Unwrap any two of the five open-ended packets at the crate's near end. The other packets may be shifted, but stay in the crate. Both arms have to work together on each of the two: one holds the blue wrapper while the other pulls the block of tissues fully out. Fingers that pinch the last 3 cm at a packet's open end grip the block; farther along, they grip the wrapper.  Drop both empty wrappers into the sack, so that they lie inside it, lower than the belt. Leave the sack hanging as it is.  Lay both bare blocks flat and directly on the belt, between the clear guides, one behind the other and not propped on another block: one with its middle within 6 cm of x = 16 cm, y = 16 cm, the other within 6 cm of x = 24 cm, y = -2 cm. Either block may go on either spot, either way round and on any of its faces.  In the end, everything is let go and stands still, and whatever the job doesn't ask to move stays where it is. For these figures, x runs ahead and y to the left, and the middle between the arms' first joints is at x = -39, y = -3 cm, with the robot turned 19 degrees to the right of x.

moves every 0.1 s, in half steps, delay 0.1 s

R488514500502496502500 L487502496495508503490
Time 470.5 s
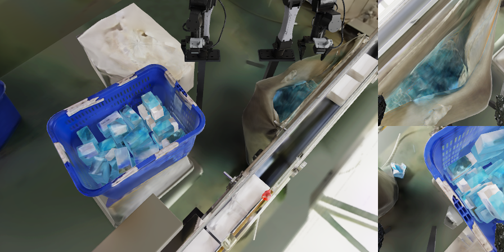C563 R512771472499587451400499502094 L643771472499587450400499501094

R476526500503492505500 L475504489493518505490
R459548501505486507500 L457504482486532510494
R449556499504480511500 L439498477477544512500
R466536496499480508500 L446490482477538512500
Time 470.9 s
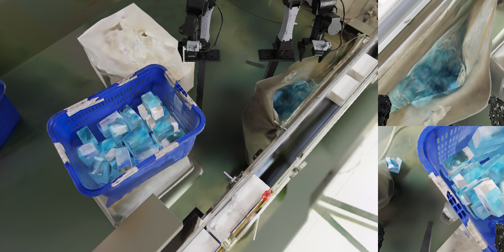C563 R506777473497590456400497501094 L642774470495587451400498507085

R469532492496476509500 L438484481473542513500
R463534489496474509500 L433480478471548515500
R471530493497480508500 L442482483475540512500
R467536492499478508500 L438482481473544513500
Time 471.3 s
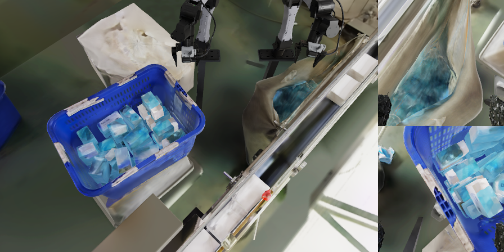C563 R499784474496591459401493493094 L635776468482583447403493523085

R461544489499474508500 L433482480471548515500
R469538490499480506500 L444482486475540514500
R463546489501478506500 L438480485473544513500
R462548487501474508500 L434478484471548515500
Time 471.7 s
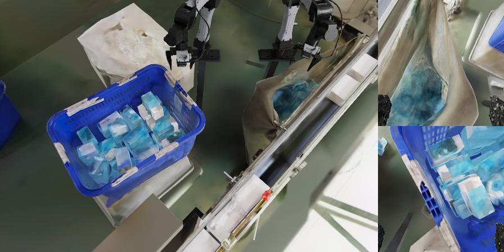C563 R493791474495592460402488486094 L629776465469578445408491539085

R467538490499478506500 L443482488475542514500
R463546491501478506500 L439484487475546516500
R459548489501476508500 L436484484472550517500
R469540490499480506500 L443490488479542514500
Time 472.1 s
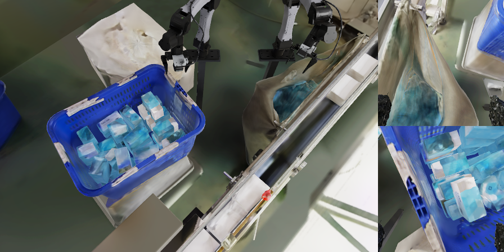C563 R486798474494592462404484477094 L623776463456571445417491555085

R465548492501478506500 L440494485479544516500
R459550491501476508500 L436492484476550518500
R467540492501480504500 L445492488481542515500
R463548493503480505500 L441492487479544516500
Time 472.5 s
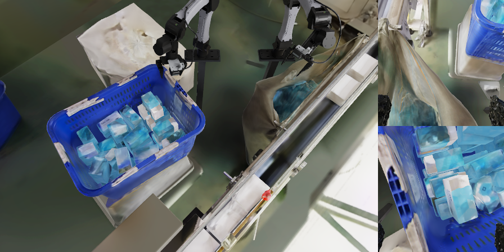C563 R480806474493593464407481469094 L617776460443564448429492570085

R459552492501476508500 L437492489478548518500
R469544494501482504500 L444492494481542517500
R464550496503480507500 L443494492480544519500
R457552492503478509500 L438490493478548520500
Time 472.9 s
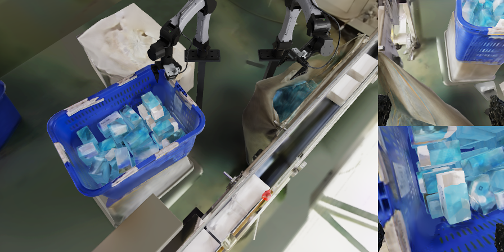C563 R473813474492594466410479462094 L611777458432558455442495581085

R466544496501482506500 L446488496481542517500
R460552499503482505500 L442488494480544519500
R456556496505480507500 L438480493474548520500
R464544498503484505500 L448474495476540518500
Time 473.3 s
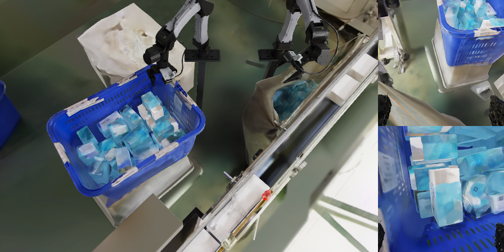C563 R467820473491594467414476454094 L605780456422552465457497590085

R464554498505484505500 L445472492476544520500
R462554497505484505500 L444470494476544522500
R467550500506488503500 L450470497480540521500
R471552501506492499500 L450478505484538520500
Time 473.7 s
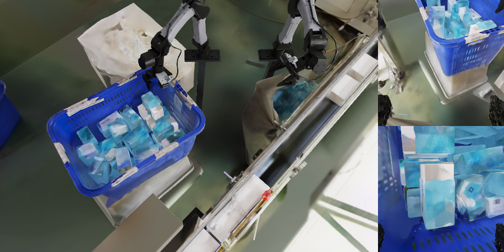C563 R461828472491595469418475448094 L598780452415546475475506597085

R476542500504496499500 L453478510488534520500
R476542498505496497500 L453476510490534521500
R478538498505498497500 L459480511494530519500
R480524498 L469480513497524518500
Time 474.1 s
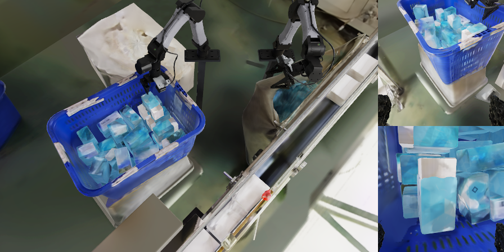C563 R457835472492596471419477446094 L593781450410541484488513598085

R481514494 L472480517499520516500
R481510494500500500500 L472478517501518514500
R481512494 L473478515501518514500
R483514495503500496500 L473480513503518515500
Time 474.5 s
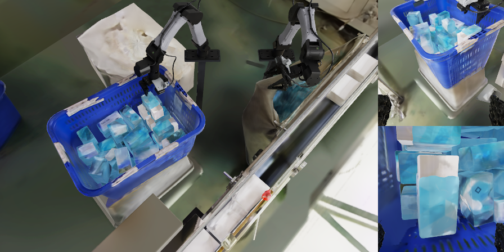C563 R456839472493596472419478445094 L591781449409539489496517598085

R483512495 L475482514505518515500
R485512495 L475482514505516515500
R488508498 L479482516507512516500
R492504499 L482480519508510514500
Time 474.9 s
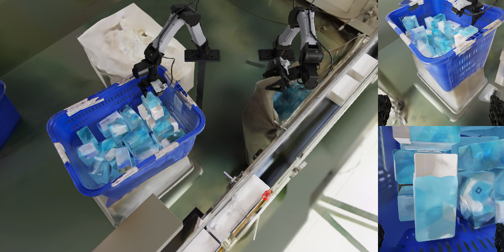C563 R454841472494596473419479445094 L589781448408538493501520598085

R492500499 L486480520510508514500
R492498499 L487480518510508514500
R492498499 L487480516510506514500
R492498499 L487482516510506512500
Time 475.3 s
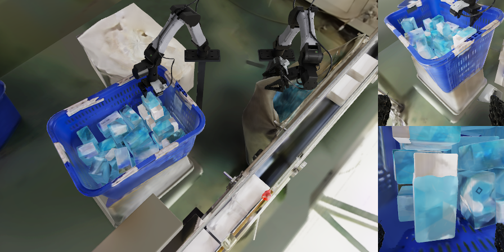C563 R454841471493596473419479445094 L588781449407537495502521598085

R496500501 L489484514510504510500
R501502504 L492488511509504508500
R506502503 L497492508505502505500
R504502501 L499498504
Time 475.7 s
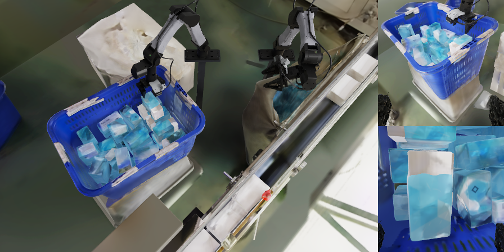C563 R452841471493596473419478445094 L587779451406533498504517598085

R504500501
R506502501
R506500501
R506500501
R504500501
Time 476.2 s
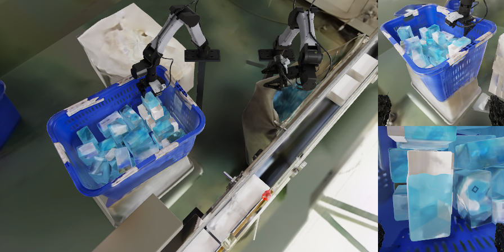C563 R452841471493596473419479445094 L587778451405532498504516599085

hold
hold
hold
hold
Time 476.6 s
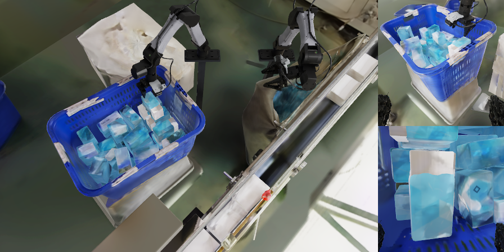C563 R453841471493596473419479445094 L587778451405532498504516599085

R493520507508502501500
R483538517518504503500
R473564526528504505500
R465576534535504506500
R466564532531504508500
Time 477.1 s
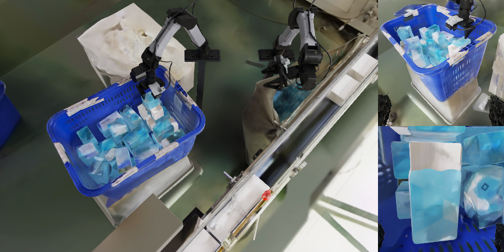C563 R451848473495598481418485444094 L587778451405532498504516599085

R473558526525502507500
R480554519520500504500
R486538512514500503500
R488540508512500502500
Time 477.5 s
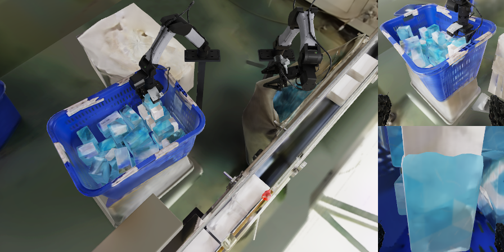C563 R449858476496600492418492444094 L587778451405532499504516599085

R489536506510500502500
R489538506510500500500
R491536506508500499500
R493530507508500501500
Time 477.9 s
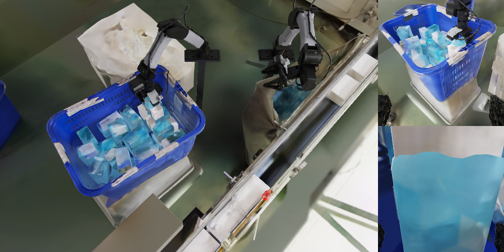C563 R449864476499600496418497444094 L587778451405532499504516599085

R493524507508500501500
R493522507506500503500
R493522505506500503500
R495524507508500501500
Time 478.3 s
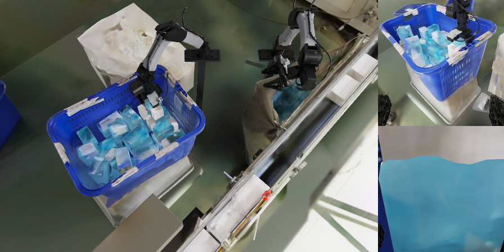C563 R449867477501600498417499444094 L587779451405532499504516599085

R493524507508500501500
R493516507506500503500
R495510507506500503500
R495506507505500505500
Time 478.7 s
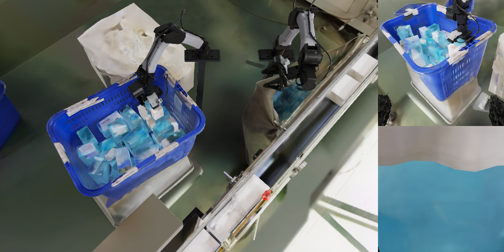C563 R449870477502600499417501444094 L587779451405532498504516599085

R495506507505500505500
R495506507505500505500
R495506507505500505500
R497506508
R497506506
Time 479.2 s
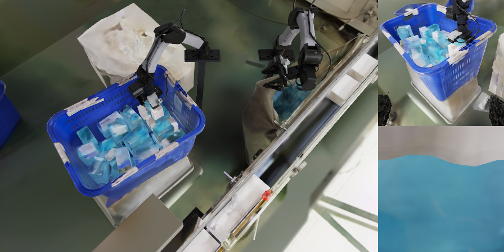C563 R448870477501600500417500444094 L587779451405532498504516599085

R501504504
R503504505
R504504503
R506504503
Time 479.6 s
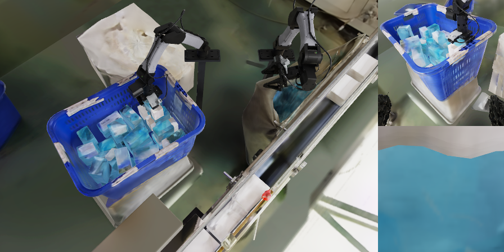C563 R447870477499600501417500444094 L587779451405532498504516599085

R506502503
R506502503
R506502503
R504502503
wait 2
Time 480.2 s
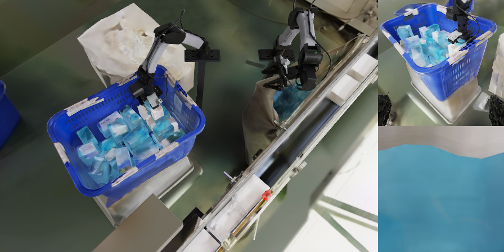C563 R448870478499600501417500444094 L587779451405532498504516599085

hold
R500500498498500498460
R500500500498500498460
R500498498498500498460
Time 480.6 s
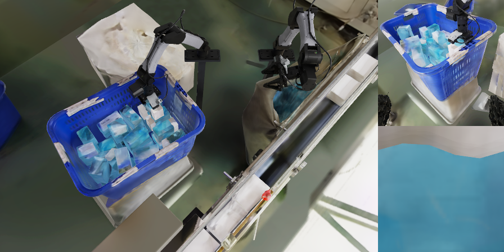C563 R448870478499600501417500444071 L587779451405532498504516599085

R504498499500498498460
R504500499500498498460
R502500498500498498460
hold
